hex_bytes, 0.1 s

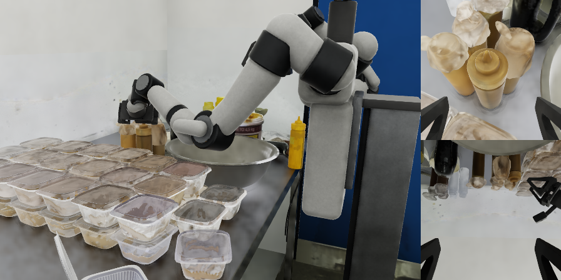R 130 68 1265, -71 62 33, -40 2 -92, 89. L -226 270 1254, 0 59 81, 100 1 -1, 80. Camera 486, 0 25 97, 100 -2 0

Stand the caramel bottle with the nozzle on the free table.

80080080080080080003480F8028077F68087FA1C8
